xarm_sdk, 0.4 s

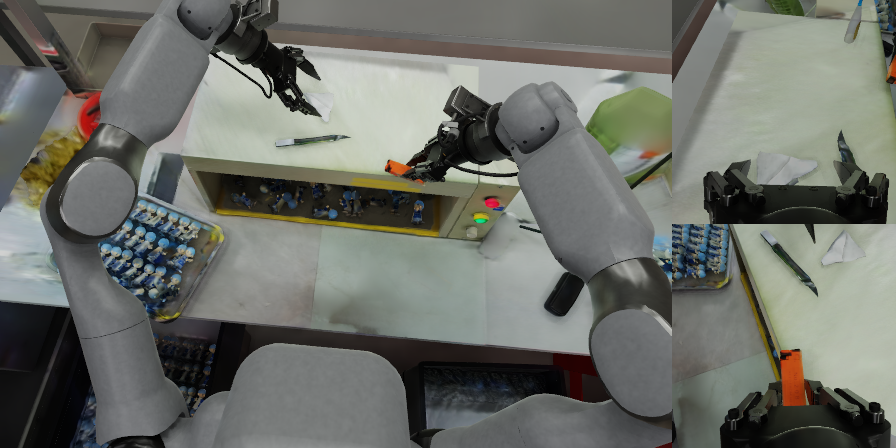R 514 -149 312, 16 48 -87, 95 -32 0, 23. L 660 32 322, 7 -61 -79, -99 -11 -1, 87. Camera 51 -46 1124, 39 2 -92, 9 -100 1
right.set_servo_cartesian([513.7, -149.5, 312.0, -179.8, -30.1, 71.2])
right.set_gripper_position(224)
left.set_servo_cartesian([659.8, 32.5, 321.6, -179.6, -37.9, -83.8])
left.set_gripper_position(843)

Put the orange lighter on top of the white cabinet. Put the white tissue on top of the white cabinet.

right.set_servo_cartesian([538.0, -136.6, 314.2, -179.8, -30.1, 72.2])
right.set_gripper_position(0)
left.set_servo_cartesian([652.5, 38.8, 343.3, -179.7, -38.1, -83.9])
left.set_gripper_position(849)
